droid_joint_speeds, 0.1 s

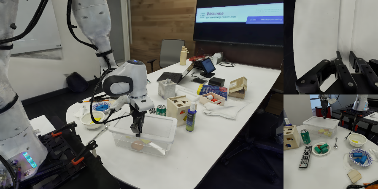R joints -10 25 -8 -145 12 170 33, 419 -158 140, 0 0 -100, 90 44 0, 23. Camera 13 -581 631, 64 63 -44, 69 -72 -2

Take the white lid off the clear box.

[0.05, -0.09, -0.05, -0.02, -0.02, -0.07, 0.04, 1.00]
